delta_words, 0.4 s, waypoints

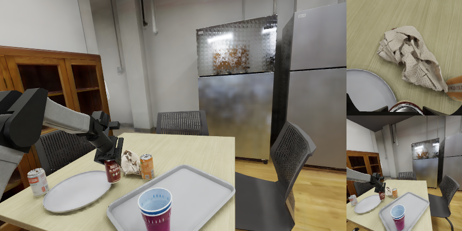R -293 353 674, 5 75 67, 100 -1 -6, 55. Camera 452, -2 23 97, 100 8 0

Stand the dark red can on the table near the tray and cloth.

R right 47 up 16 near 12 tipaway 4 cw 6 close 10
